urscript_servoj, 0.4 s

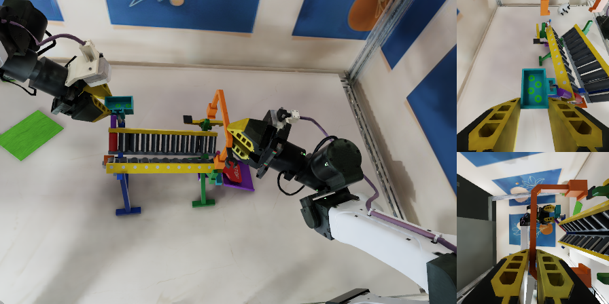R joints 17 79 30 63 -47 106, 314 -85 267, 43 89 15, -2 18 -98, 9. L joints -4 121 120 -79 45 80, 427 158 202, 7 -71 -70, -100 -7 -2, 36. Camera -1 -2 699, 53 -14 -84, -8 -99 12
servoj([0.2926, 1.3799, 0.5230, 1.1031, -0.8162, 1.8537]) # right
rq_move(231) # right
servoj([-0.0644, 2.1065, 2.0893, -1.3852, 0.7817, 1.3885]) # left
rq_move(157) # left

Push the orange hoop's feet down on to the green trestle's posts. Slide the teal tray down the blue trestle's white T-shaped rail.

servoj([0.2927, 1.3800, 0.5239, 1.1031, -0.8162, 1.8537]) # right
rq_move(255) # right
servoj([-0.0650, 2.1038, 2.0604, -1.3522, 0.7825, 1.3873]) # left
rq_move(189) # left
